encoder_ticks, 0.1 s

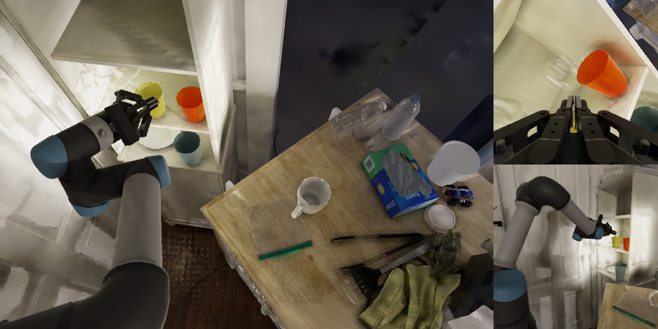R joints -164 -61 93 -180 -134 75, 723 164 303, 77 -51 -38, -59 -36 -72, 2. Camera 196 -82 997, 45 0 -89, 0 -100 0
179,1355,3109,-1,520,2903,2

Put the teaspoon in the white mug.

178,1310,3172,-140,531,2927,0
